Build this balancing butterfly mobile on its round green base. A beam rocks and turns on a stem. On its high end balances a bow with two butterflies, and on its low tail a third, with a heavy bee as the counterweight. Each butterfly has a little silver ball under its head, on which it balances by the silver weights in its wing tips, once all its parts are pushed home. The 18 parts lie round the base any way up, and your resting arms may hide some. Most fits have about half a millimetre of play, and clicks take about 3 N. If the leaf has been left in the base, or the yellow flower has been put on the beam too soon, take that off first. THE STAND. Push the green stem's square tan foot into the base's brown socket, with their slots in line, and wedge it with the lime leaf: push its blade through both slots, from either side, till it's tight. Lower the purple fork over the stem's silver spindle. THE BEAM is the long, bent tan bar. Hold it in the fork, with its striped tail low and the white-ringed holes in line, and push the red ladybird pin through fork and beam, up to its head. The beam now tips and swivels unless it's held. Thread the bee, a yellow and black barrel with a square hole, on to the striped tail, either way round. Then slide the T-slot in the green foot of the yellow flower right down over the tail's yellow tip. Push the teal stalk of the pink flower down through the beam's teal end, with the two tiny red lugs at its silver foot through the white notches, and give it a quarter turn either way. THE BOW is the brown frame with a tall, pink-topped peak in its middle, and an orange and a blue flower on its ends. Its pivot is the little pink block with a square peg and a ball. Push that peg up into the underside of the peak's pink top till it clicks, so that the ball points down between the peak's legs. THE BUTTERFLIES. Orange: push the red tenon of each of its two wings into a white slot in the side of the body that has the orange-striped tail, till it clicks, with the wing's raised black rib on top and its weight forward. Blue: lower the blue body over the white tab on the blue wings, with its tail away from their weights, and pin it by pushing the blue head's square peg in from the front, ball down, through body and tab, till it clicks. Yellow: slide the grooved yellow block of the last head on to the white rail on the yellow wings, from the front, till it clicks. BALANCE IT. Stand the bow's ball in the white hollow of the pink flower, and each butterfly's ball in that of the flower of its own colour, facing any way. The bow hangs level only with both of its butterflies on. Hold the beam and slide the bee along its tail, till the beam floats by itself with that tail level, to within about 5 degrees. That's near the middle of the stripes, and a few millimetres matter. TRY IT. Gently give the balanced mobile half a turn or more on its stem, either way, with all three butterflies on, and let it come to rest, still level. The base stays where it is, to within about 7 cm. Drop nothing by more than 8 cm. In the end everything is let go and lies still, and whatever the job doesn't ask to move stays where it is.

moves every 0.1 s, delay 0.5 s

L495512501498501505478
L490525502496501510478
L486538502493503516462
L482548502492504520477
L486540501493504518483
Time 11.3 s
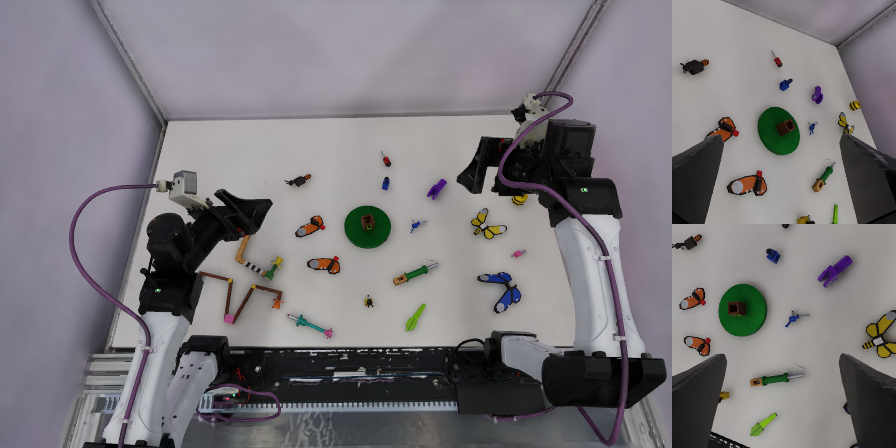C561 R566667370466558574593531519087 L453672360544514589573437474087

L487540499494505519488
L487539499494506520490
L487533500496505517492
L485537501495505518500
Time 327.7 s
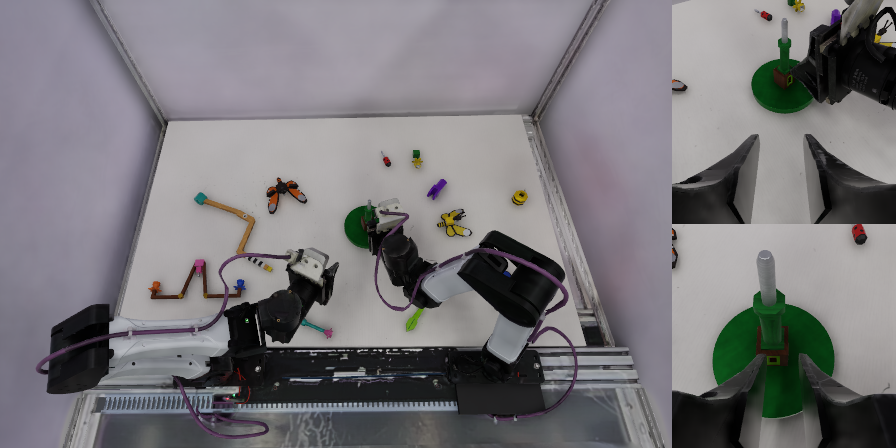C561 R522717377478522595597499522026 L491696339547513587588500452032

R531482504496503498500 L514498502497502501500
R531484504495503498500 L523501504495503504500
R537481507494504498500 L532502505493504507500
R529476509498504500500 L524504504494504506500
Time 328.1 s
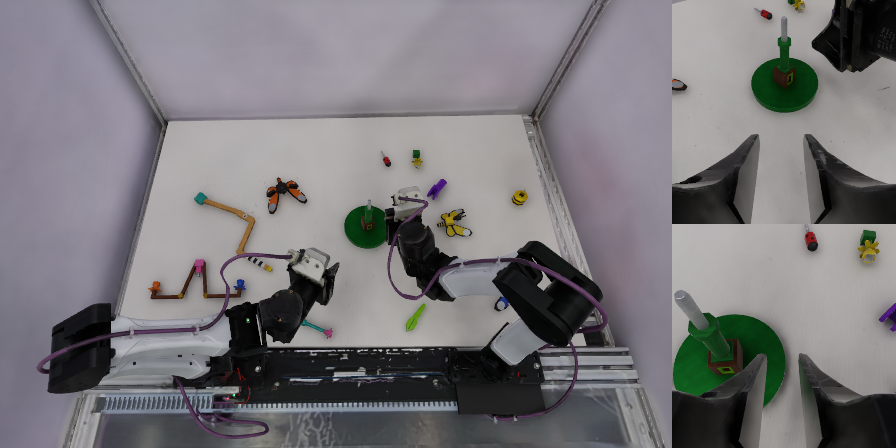C561 R534714379487528595599497514026 L492697339547514587588501452032

R527473509498503500500 L525510504492504508500
R527473508497502500500 L527516505490504510500
R536472509496503499500 L535519507487504512500
R529472509499503500500 L527517504489504510500
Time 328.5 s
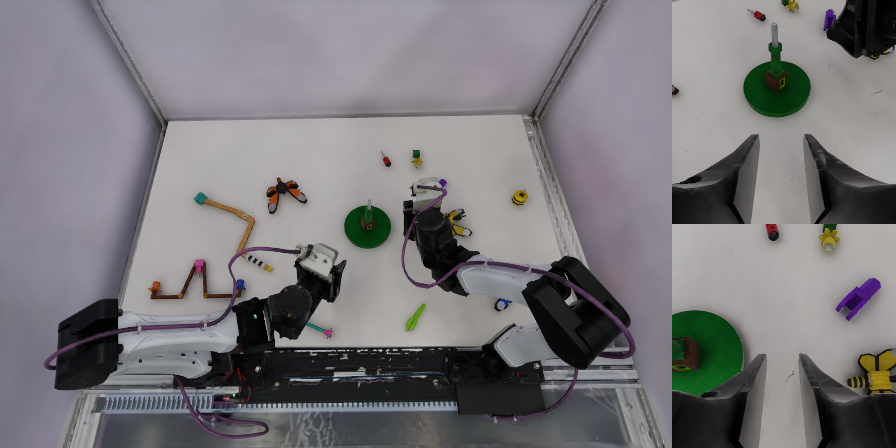C561 R545714380493535593599495509026 L498695341548517586587500451032

R528472506498502500500 L523519503488504510500
R528474504496502500500 L521521502487503510500
R536471505495504500500 L528522504486503511500
R529470506498503500500 L520519502488503509500
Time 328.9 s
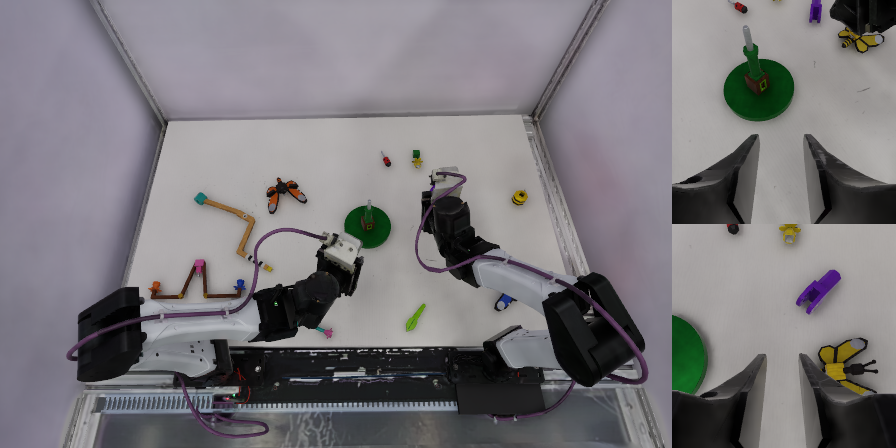C561 R557709382501542591600495501026 L510697343550529582585502447032

R528471503497503501500 L519521500486503510500
R529473499495504501500 L520521499484503511500
R530472499495504502500 L524518500484502510500
R530470500496506502500 L526523497481502512500
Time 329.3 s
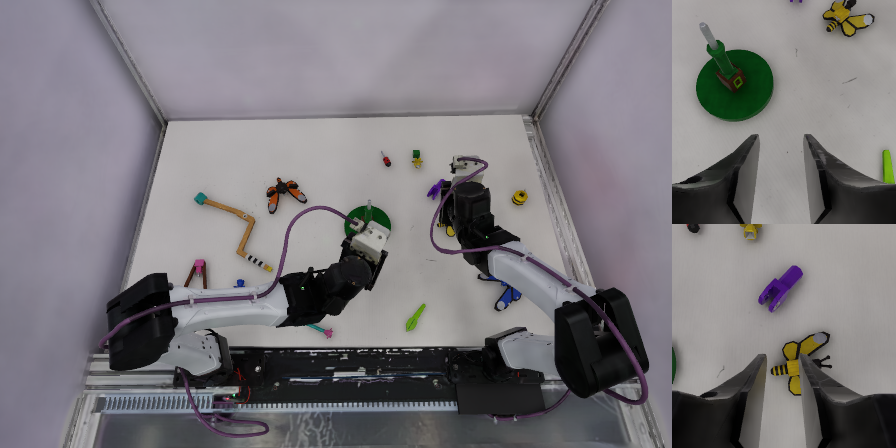C561 R568706383507549587600495495026 L519701345550542576583503444032

R524474498495505503500 L523528492477502514500
R513480499497503502500 L521531486475502516500
R506484501 L517534481473502517500
R500490502 L507539470472502520500
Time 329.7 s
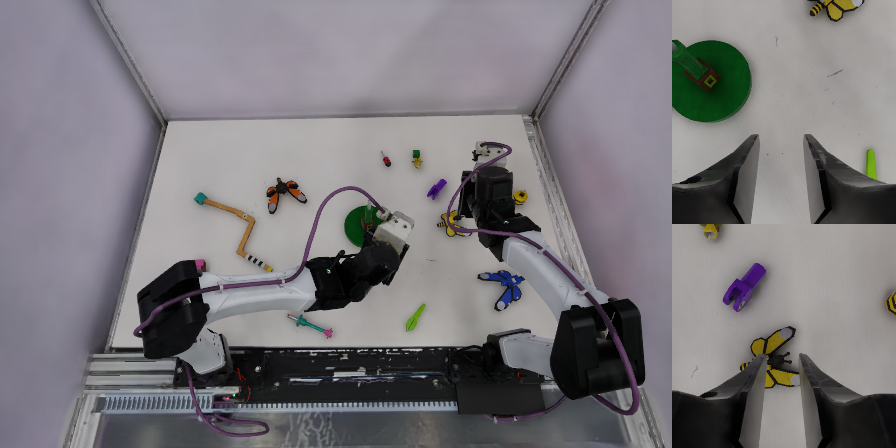C561 R578702383512556582599496488026 L528704346549554569581501442032

R499491504 L502541463472502521500
R499488507504499501500 L495541455474502522500
R499487508505499501500 L490538451476502522500
R499487508505500501500 L487531454481502520500
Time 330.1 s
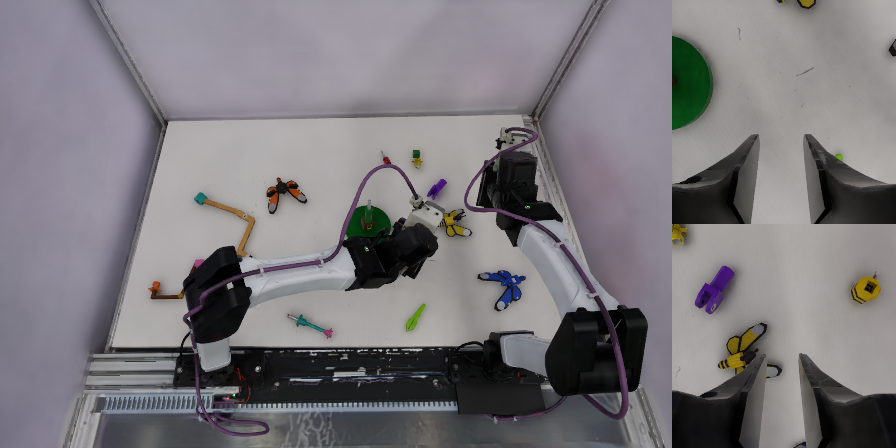C561 R583699381515561578599497484026 L540709345544572554580496440032

R500488507505500500500 L487523456485503517500
R501491506504500500500 L487517462488502515500
R501494504 L487513467490502513500
R501496503 L489511472492501511500
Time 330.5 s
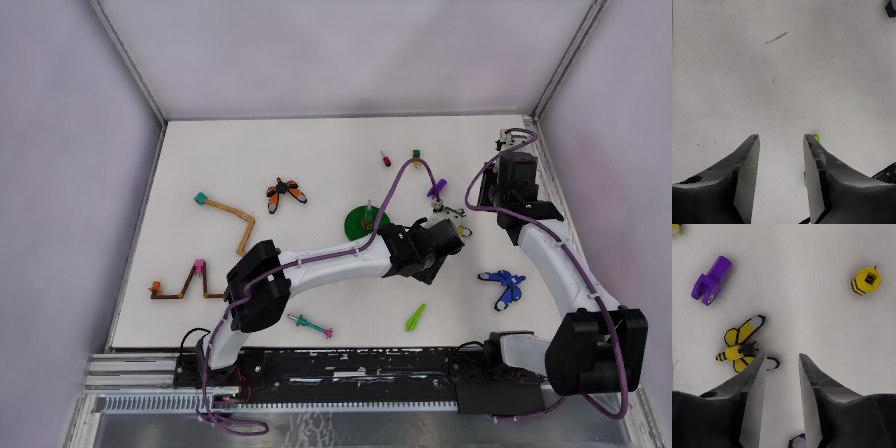C561 R582698381514562577599497485026 L543719337532588536580495441032

R501497502 L488511476493501511500
R500498502 L489509480495501509500
L492509484496501507500
L493510486497502506500
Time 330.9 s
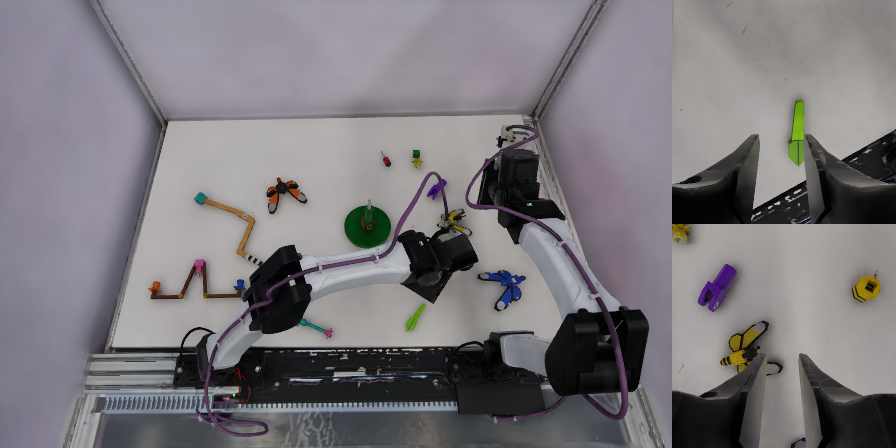C561 R582697382513560579599498485026 L543724328523594525580497440032

L496511488498502505500
L498512489499502505500
L498510490499502504500
L497507491499502504500
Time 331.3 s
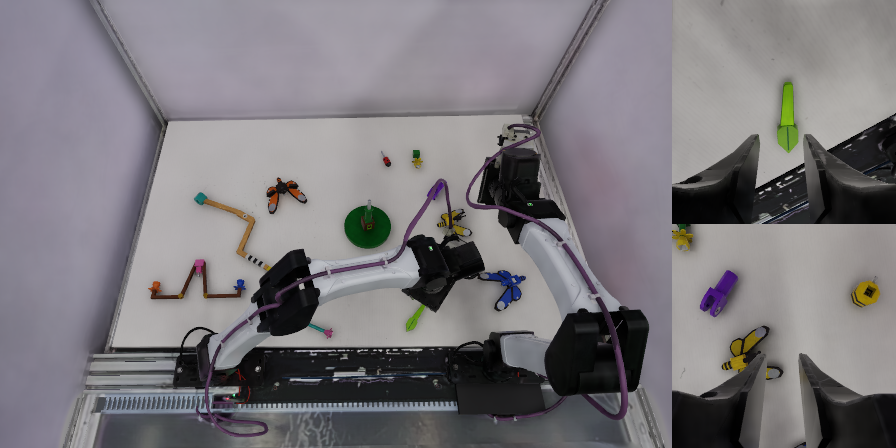C561 R582696383513559580599498485026 L542725325519596522580498440032

L495504492499501503500
L495502494500501503500
L495503493500501503500
L495503493500501503500
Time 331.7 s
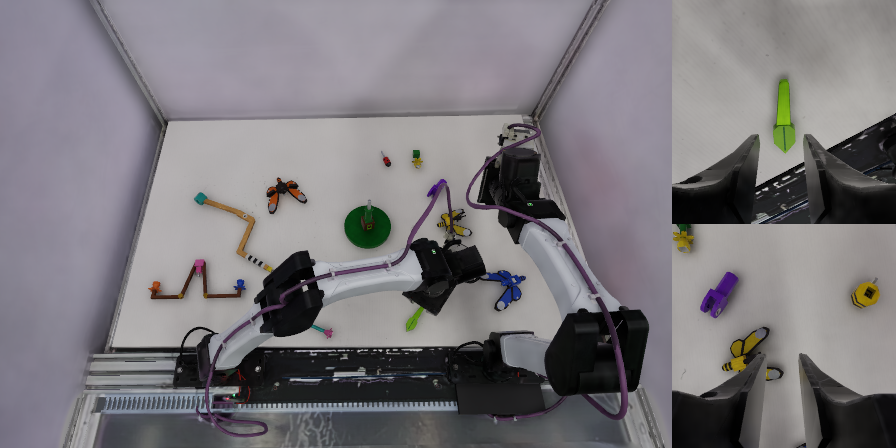C561 R582696383513559580599498485026 L543728323518596520579498439032

L495503494500501503500
L494503496500501503500
L494503499
L495502501
L496502501
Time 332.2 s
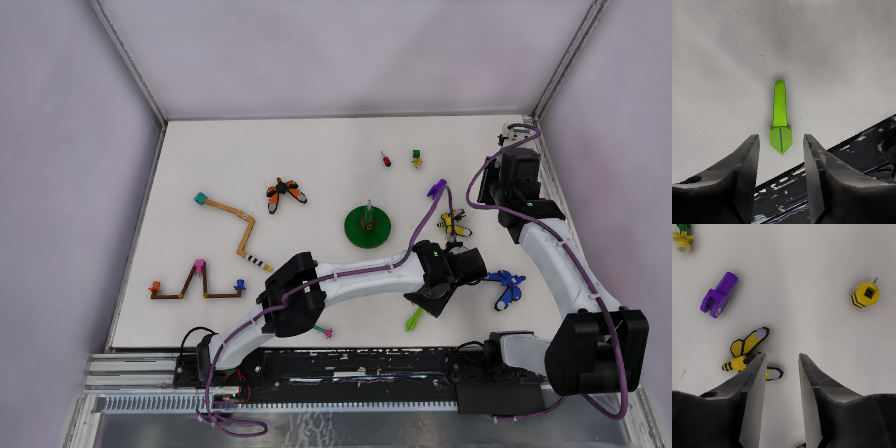C561 R582696383513559580599498485026 L543728322518596520579498439032

L497502501
L498502502
L498502502
L498502502
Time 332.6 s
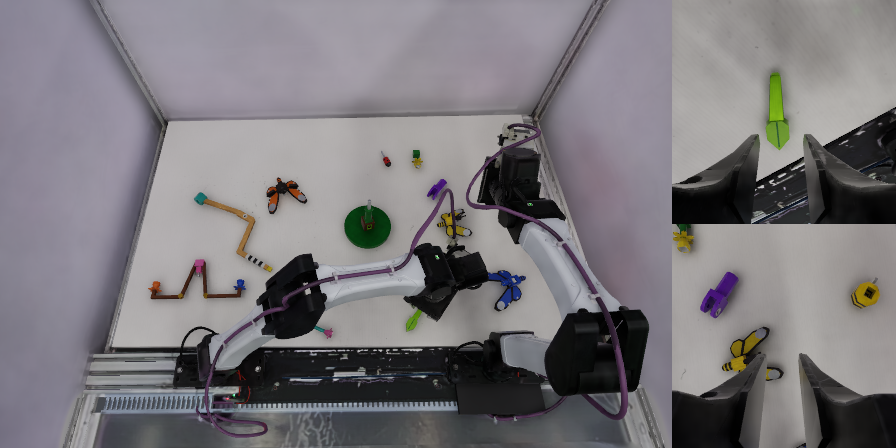C561 R582696383513559580599498485026 L543728321516597520578499438032

L498502501
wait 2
L501499502
L501499502
hold
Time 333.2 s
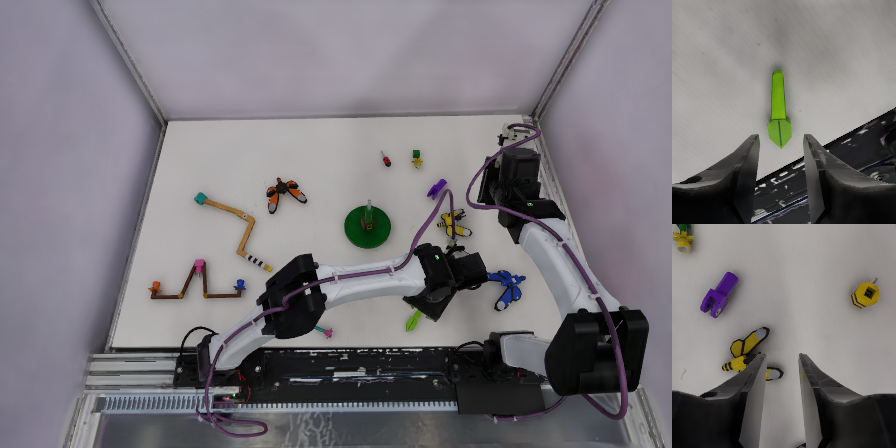C561 R582696383513559580599498485026 L542728321515597519578500438032

L502507503
L504514505
L504519507500499500500
L505520508
L504518508
L504514508
L504511508
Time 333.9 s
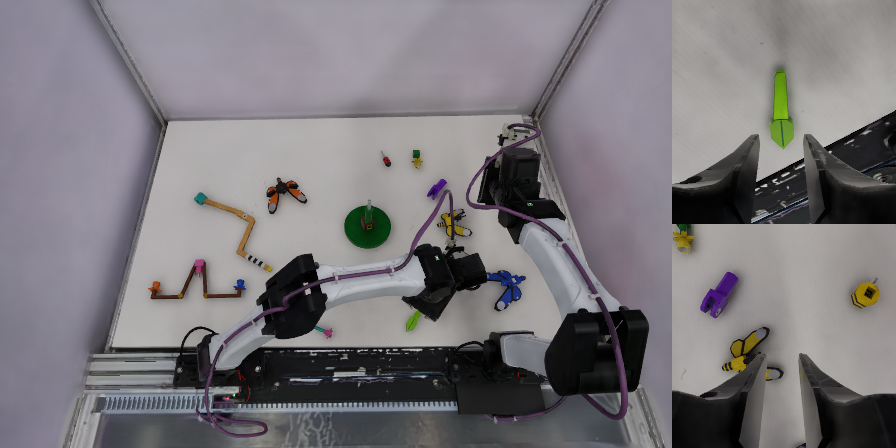C561 R582696383513559580599498485026 L542730321515597520579501438032

L504511508
L503512507
L502513507
L502510507
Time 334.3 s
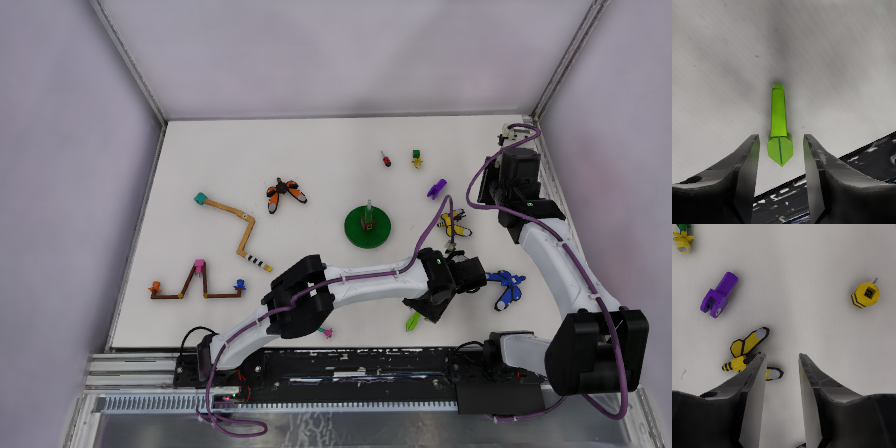C561 R582696383513559580599498485026 L543735321514597519579501438032

L502506506
L501504506
L501503505
L501502505
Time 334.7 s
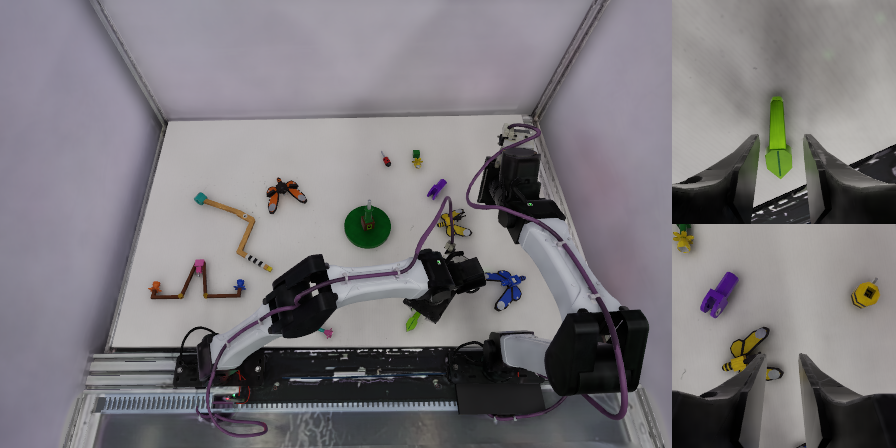C561 R582696383513559580599498485026 L543737322514597520579501439032

L500502505
L500502505
L500502503
L500502501
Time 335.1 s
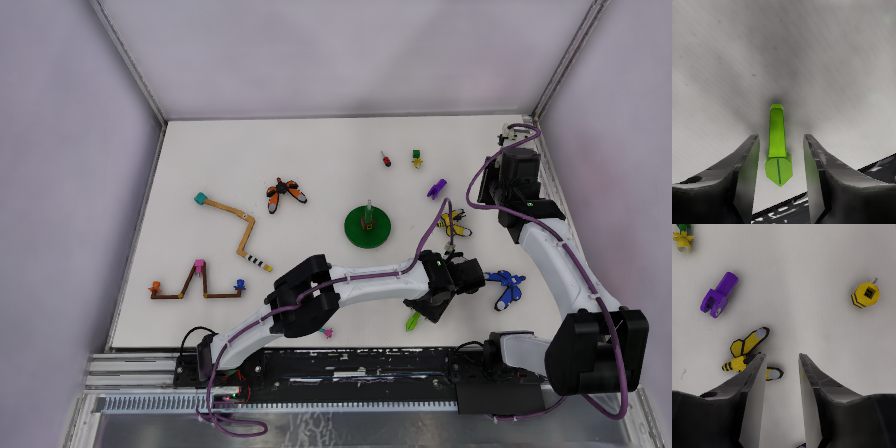C561 R582696383513559580599498485026 L544738322514597520579501439032

hold
hold
hold
hold
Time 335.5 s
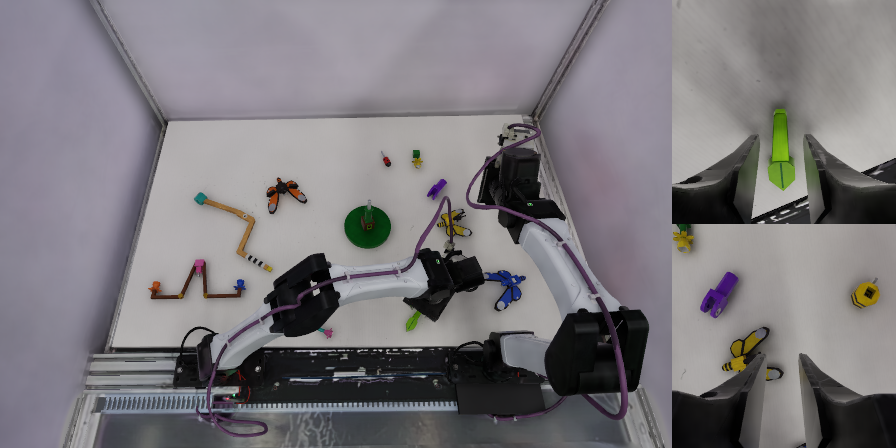C561 R582696383513559580599498485026 L544738324515597520579501439032

hold
L500500499500500500468
L500500499500500500468
L501500499500500500478
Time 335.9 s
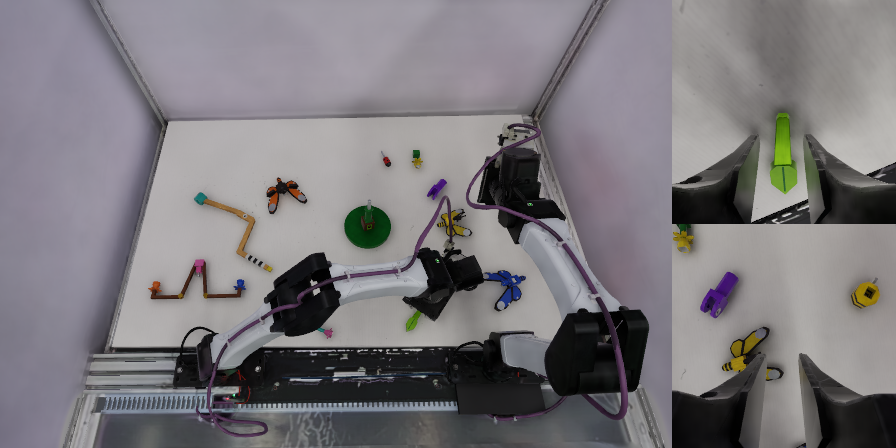C561 R582696383513559580599498485026 L544739324515597520579501439032

L501499499500500500490
L501499499500500500490
L501499499500500500490
hold
hold
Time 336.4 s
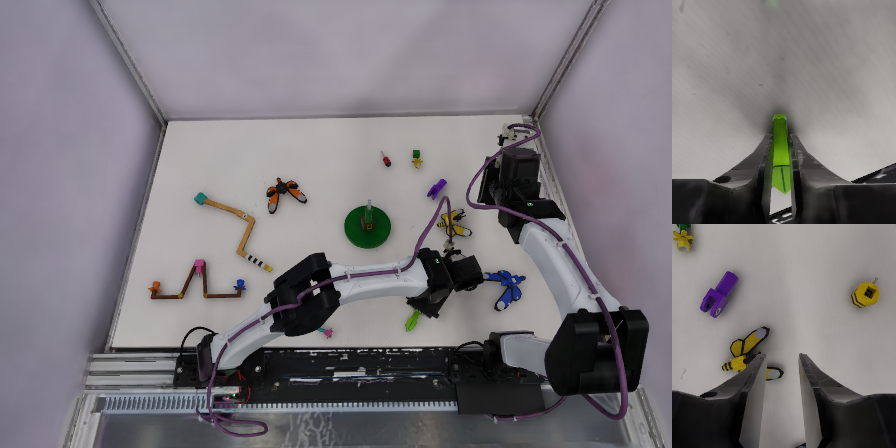C561 R582696383513559580599498485026 L543739324515597520579501439011

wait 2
R491496489499499507500 L500486500
R482492478498498513500 L499474500
R473489468497496520500 L490465507498495496490
R467485462498496524500 L481460514496491491490
R471489467497496522500 L478464514496490490490
R469497466495496523500 L480456521495486485490
R467502464493495524500 L490452524495484480490
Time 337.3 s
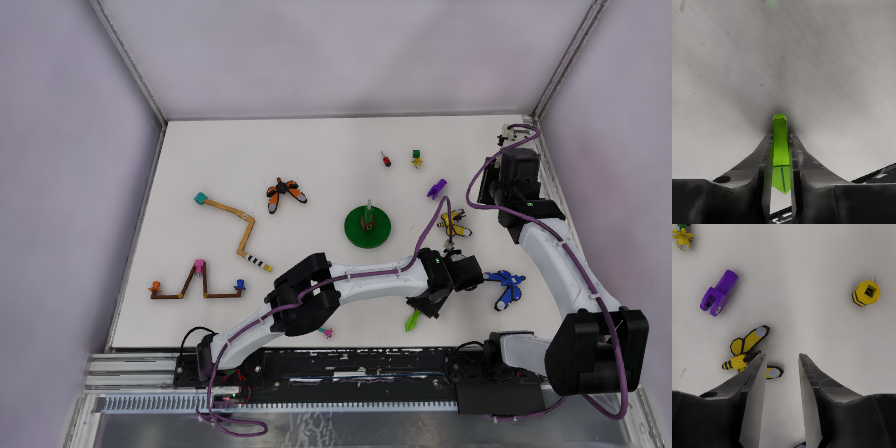C561 R582696381511561579599500485026 L543738324514597520579501439011

R471505468494496521500 L495461517495487481490
R469506464494496523500 L495463518494487481490
R467508462494496524500 L497464519494486480490
R471508467493496521500 L498467515494488482490
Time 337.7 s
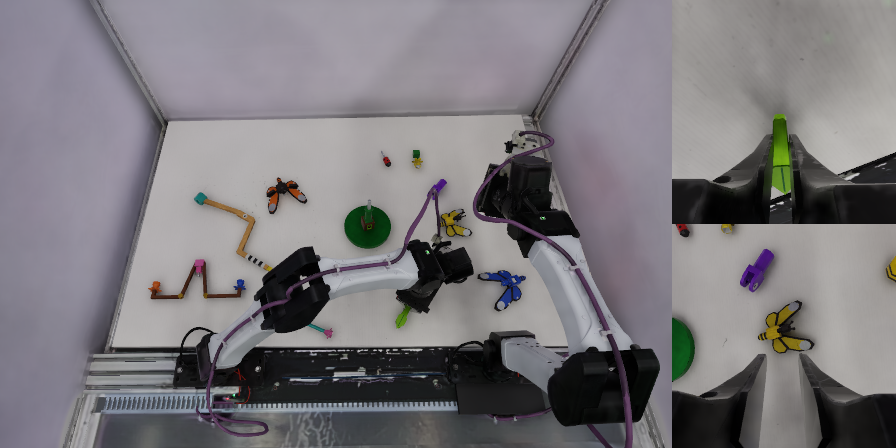C561 R574691372497561579598518489026 L535733327513598518583499445011

R469509466493495522500 L500464517494487480490
R467509466493495524500 L503462519495487479490
R470512468494495522500 L505465515495488480490
R467513465493494523500 L507464518495487480490
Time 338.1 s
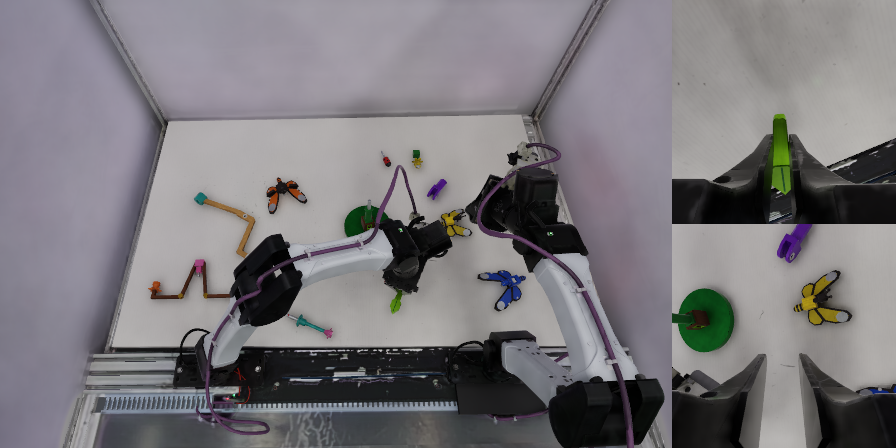C561 R567690363483562577593536491026 L531726334522596516589487456011

R465512465494494524500 L510463519495487479490
R468512469494494522500 L511466516495489480490
R470512470494494521500 L512466516495489480490
R473508476496495519500 L514466514496490481490
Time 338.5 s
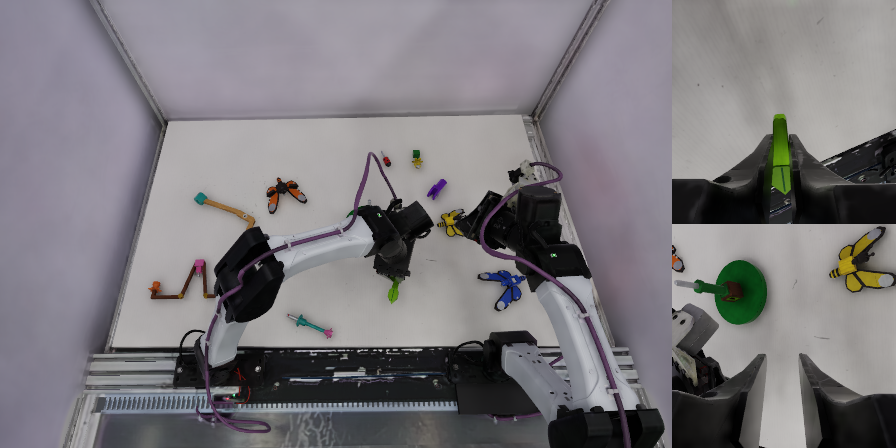C561 R560693352468560574584554492026 L529721341532593516592473471011

R474509478496495518500 L515467512496491482490
R476508481497496516500 L514467511497492483490
R482503487498497513500 L512469508498494485490
R484502495499497510500 L512469508499495485490
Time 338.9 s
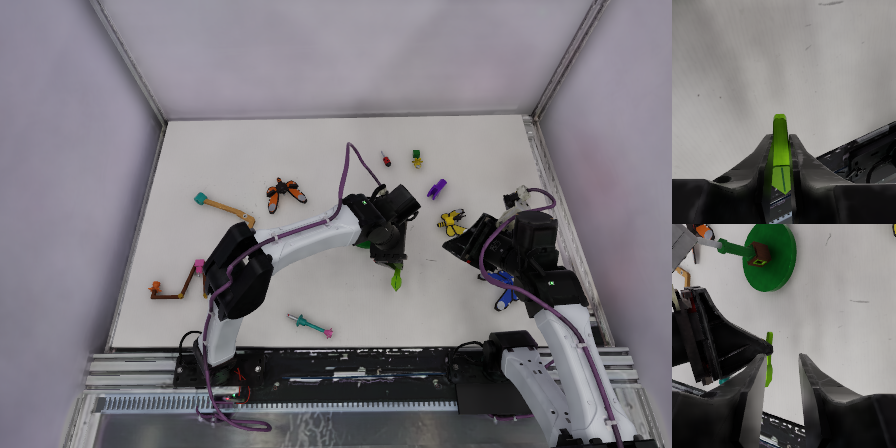C561 R554696344457556570574566492026 L530718346540590516591463482011

R486503502499498507500 L513470508500495486490
R487504505500498505500 L513470508500496486490
R488505506500498504500 L513471508500496487490
R491505508501500503500 L513472509500496487490
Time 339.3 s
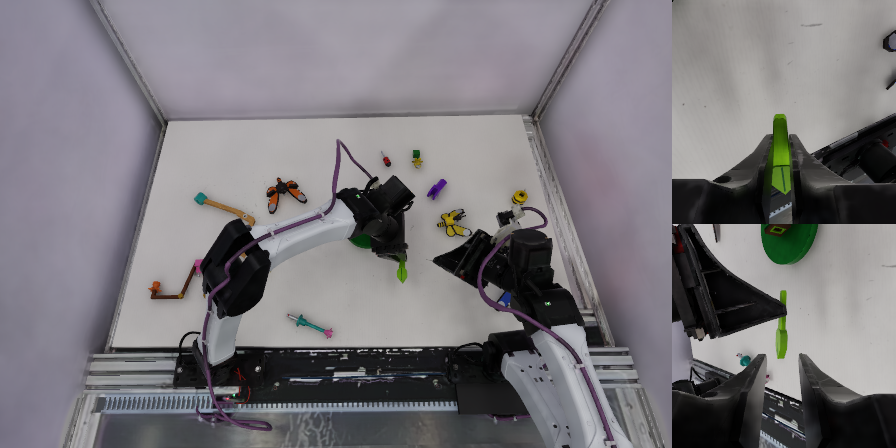C561 R548700338448553567565575491026 L532716349546588516589455491011

R492507509 L514472509500496487490
R493506509500501502500 L513472509500496487490
R495504508 L512473508500497488490
R497502507 L510475506501498490490
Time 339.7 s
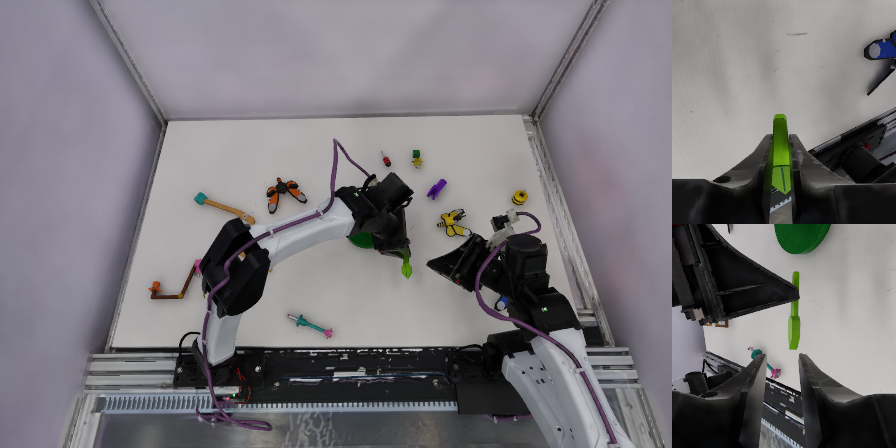C561 R545700337443550566561579493026 L534714350550585516587451495011

R498502504 L509476505501499491490
R498503503 L508477505502500491490
R498503503 L508476505502500491490
R498503502 L507478505502500492490
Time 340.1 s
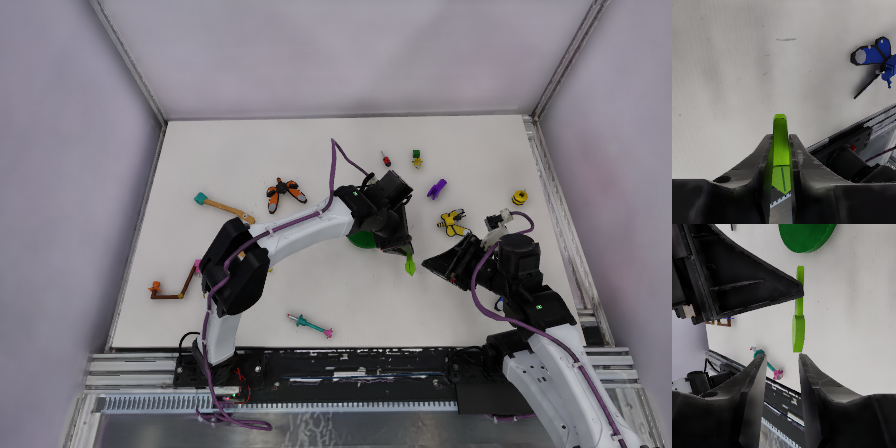C561 R543701339443550565560579492026 L536713351552584517585447499011

R499502502 L505480503502500493490
L503482502502500495490
L502486501502500497490
L501493500
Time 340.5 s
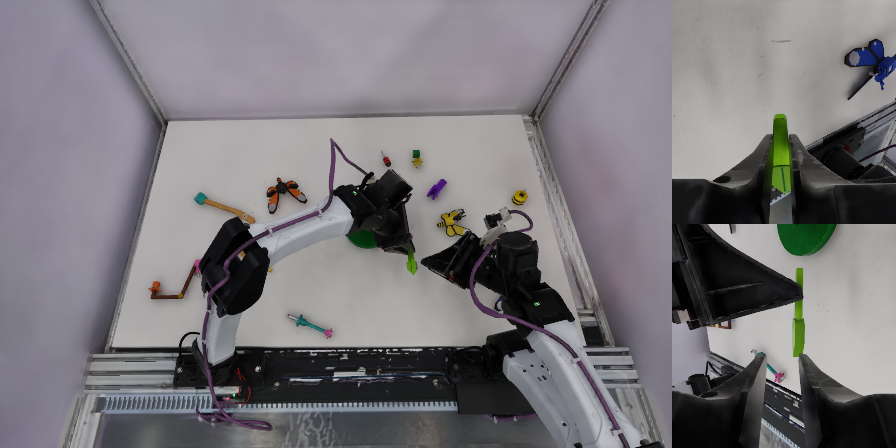C561 R543702339443550565560579492026 L537712352554582517584445500011

hold
L499505499
L498506499
L498506499
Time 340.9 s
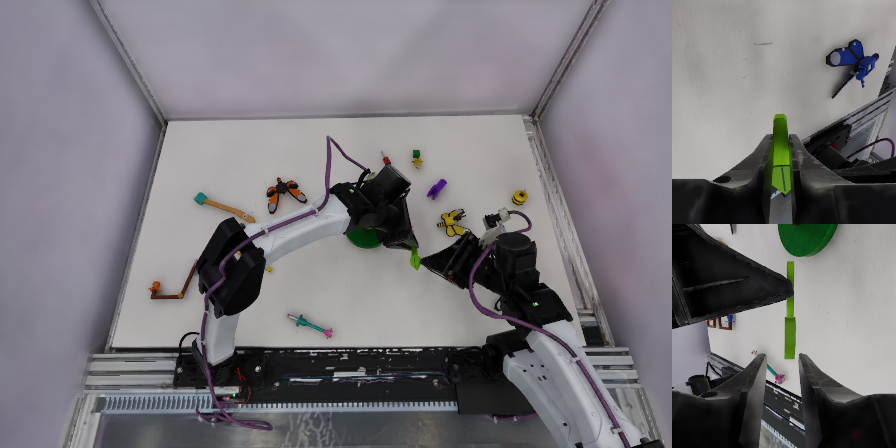C561 R543702340443549566560580492026 L538706353559579519580440498011

L499506499
L498506499
L498505499
L499505499
L499505499
L499505499
L499505499
L499505499
L500504499
L500504499
L500504500
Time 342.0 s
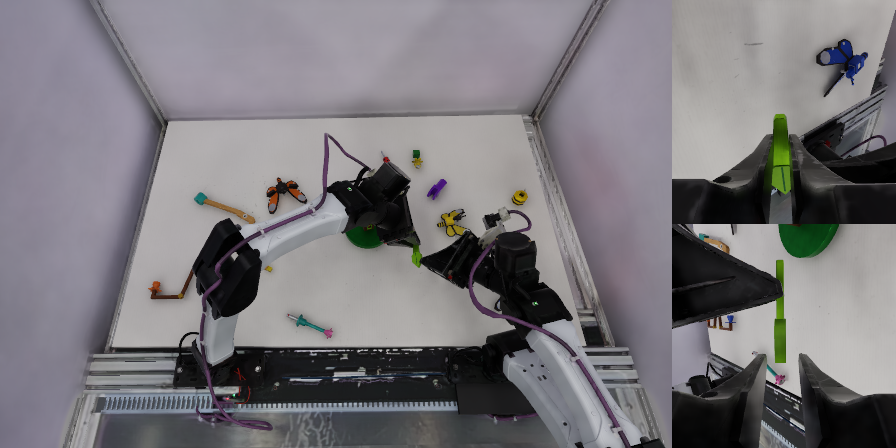C561 R543702340443549566560580492026 L538706353559578519580440498011

R496502503 L499504500
R494504506 L500503500
R494504508 L500503500
R493503509 L500503500
R494501510502502501500 L499503501
R494499510503502501500 L500502500
R494498511504502501500
R494499511503502501500
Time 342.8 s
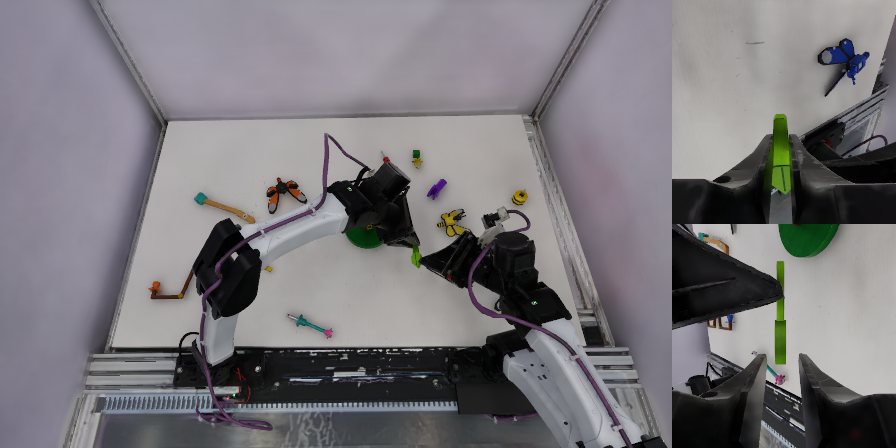C561 R542703340443550565560579492026 L538706353559579519580440499011

R495499510503501501500
R496498508503501501500
R498496506503501501500
R498496504503501501500
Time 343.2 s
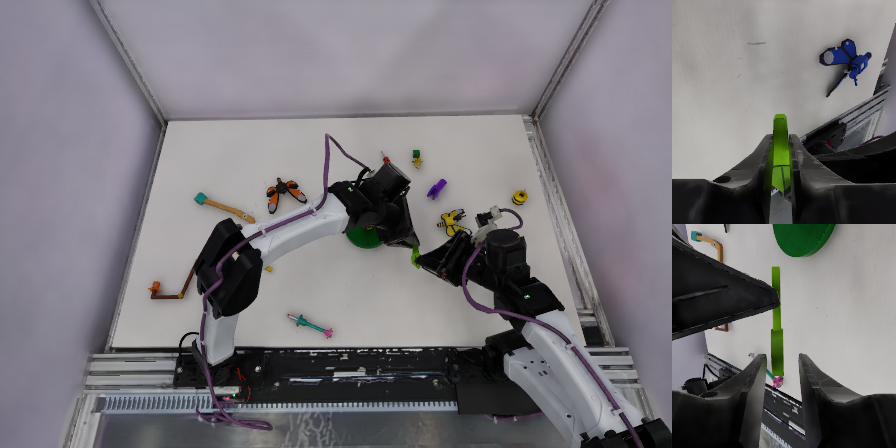C561 R540705342443552564561579490026 L538707353558579519581441499011

R498496503
R499497503
R499497502
R500498502
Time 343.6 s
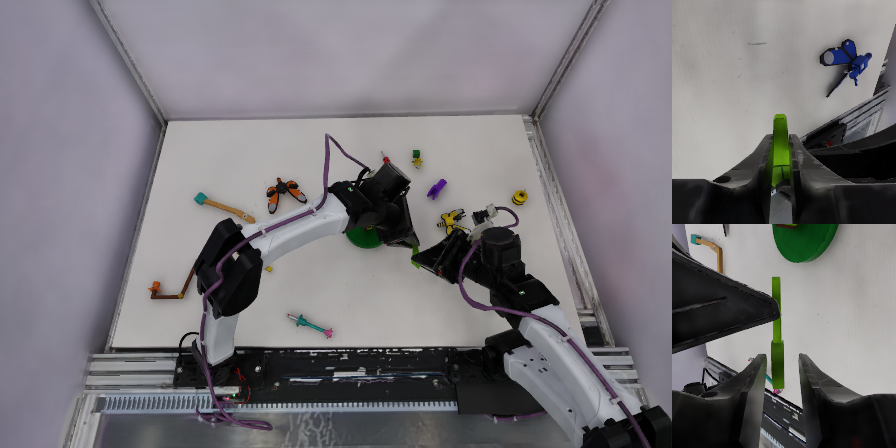C561 R539706344443551565560579490026 L538707353558579519581441499011

hold
hold
hold
hold
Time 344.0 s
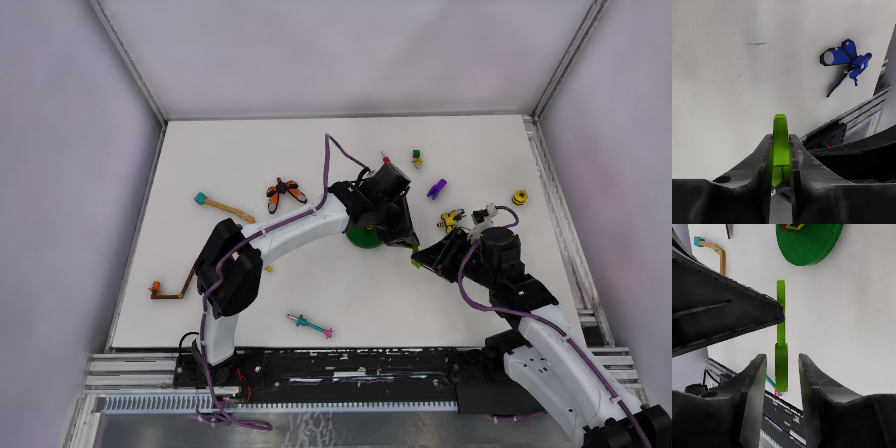C561 R539705344443550566560580491026 L538707353558579519581441499011

R500500499500500500474
R500500499500500500474
R500500499500500500483
R499498499500500500492
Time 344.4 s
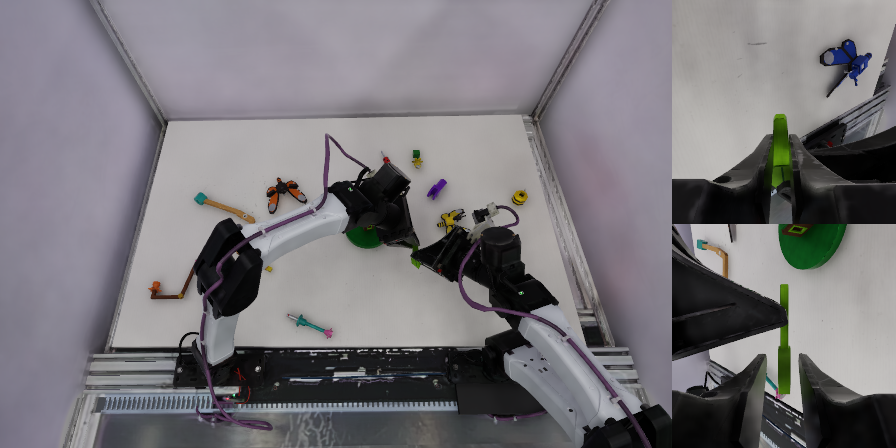C561 R539705345443549566560580492026 L538707353558579519581441499011

R499498499500500500492
R499498499500500500492
R499498499
R499498500
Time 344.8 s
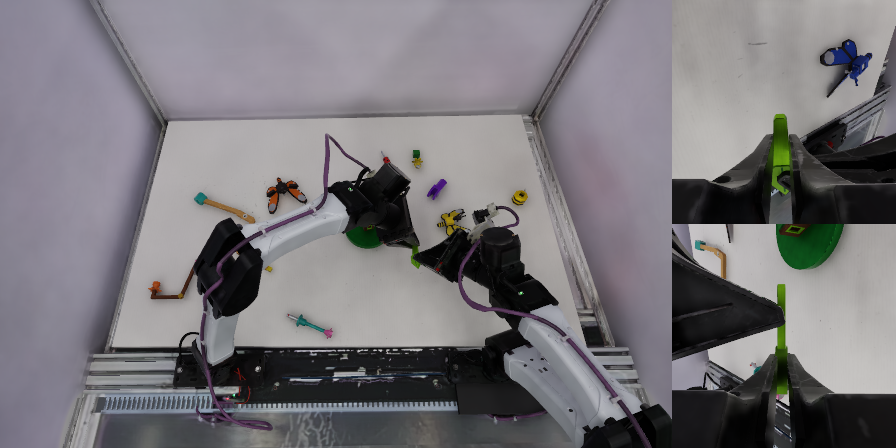C561 R539706344444550566560579491008 L538707353558579519581441499011

hold
hold
hold
hold
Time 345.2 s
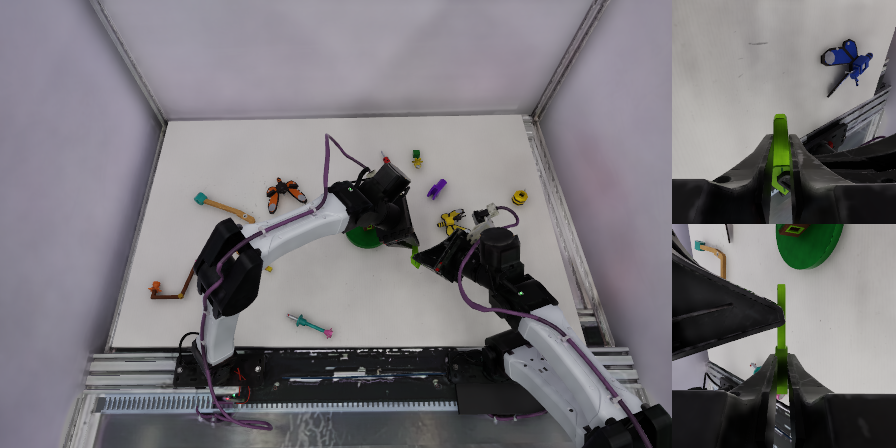C561 R539706344444550566560579491008 L538707353558579519581441499011

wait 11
L500500501500500499514
L500500501500500499510
L500500501500500499509
hold
R502502500
R502502500
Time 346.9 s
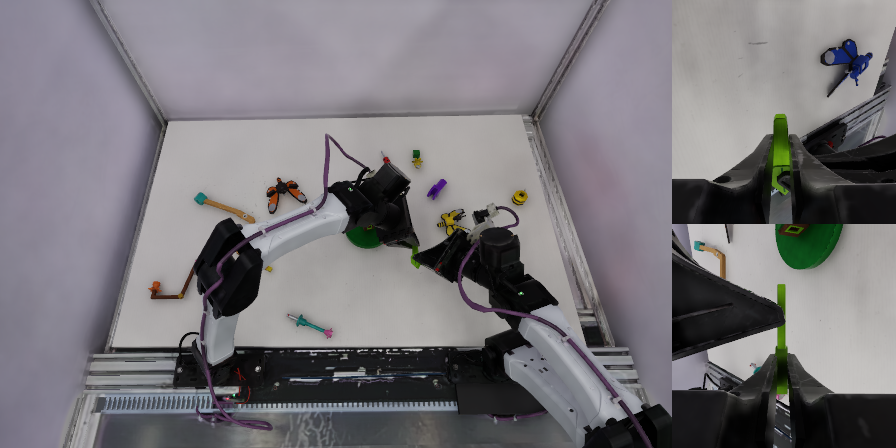C561 R539706344444550566560579491008 L538707353558579518581441499011

R502502500
R502502500
R502502500
R501502500
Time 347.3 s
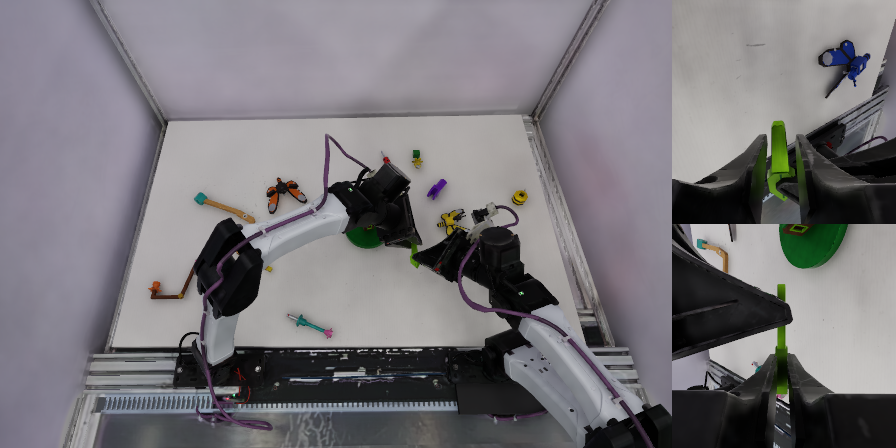C561 R538705344443550566560580492008 L538707353559579519580440499021

R501502500
R501502500
R501502500
R501502500
R501502500
R501502500
R500502499
R500502499
R500502499
R500502499
R500502499
R500502499
hold
R501502500
R501502500
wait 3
L491489497
L483479495
R499501500 L473477495506504498500
